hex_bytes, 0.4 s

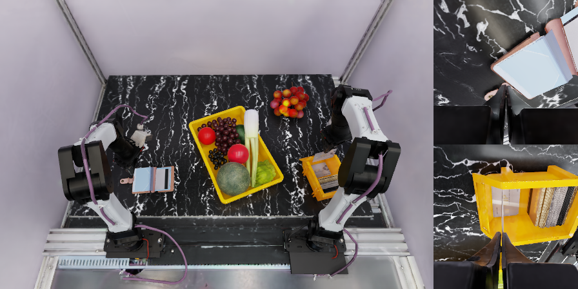R 390 836 463, 26 96 -10, 25 -17 -95, 0. L -336 928 428, 19 98 1, 84 -15 -52, 0. Camera 963, -1 86 50, 100 1 0

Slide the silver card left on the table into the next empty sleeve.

7B772492A6BA8097D1FFF800800800800800800FFF
